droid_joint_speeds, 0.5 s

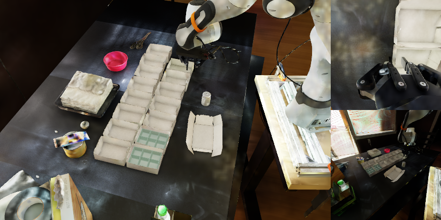R joints 12 36 -42 -127 45 148 42, 443 -303 41, 1 -1 -100, 96 -27 1, 31. Camera 580 717 916, -1 -65 -76, -100 1 0

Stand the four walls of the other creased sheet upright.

[0.50, -0.55, -0.08, -0.46, -0.57, 0.19, -0.60, 0.43]
